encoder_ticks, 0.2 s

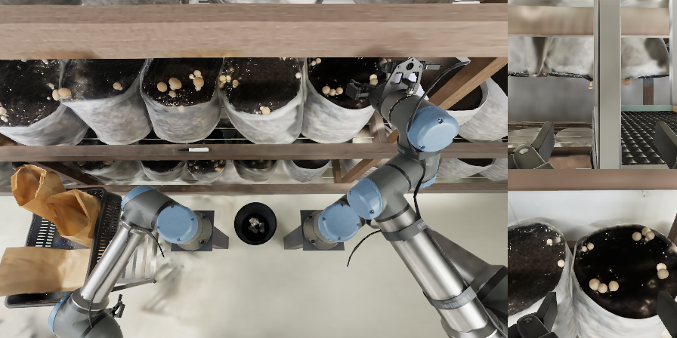R joints -56 -34 -133 -50 63 18, 370 -316 1382, 85 2 -53, 2 -100 0, 88. L joints 60 -191 -39 -112 58 -11, -277 745 579, 97 5 -26, -5 100 0, 87. Camera -103 13 1931, 35 0 -94, -1 -100 0
1406,1666,531,1483,2768,2256,88,2727,-121,1601,772,2708,1924,87

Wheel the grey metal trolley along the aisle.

1406,1666,531,1483,2768,2256,88,2721,-136,1616,748,2699,1934,87
